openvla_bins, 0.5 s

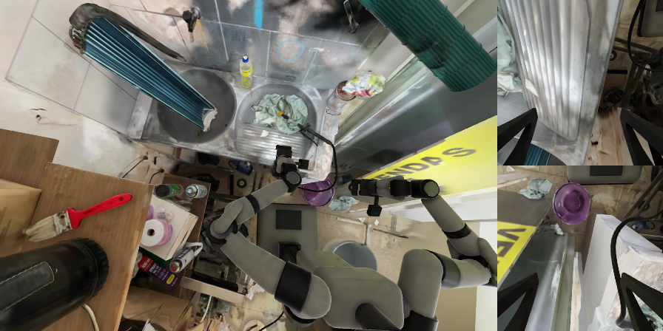R 489 99 860, 0 12 99, -100 -5 0, 89. L 141 -23 918, -5 -8 100, -13 99 7, 89. Camera 985, -2 -14 -99

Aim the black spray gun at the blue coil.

128 128 128 128 128 128 253 179 38 151 177 112 152 253
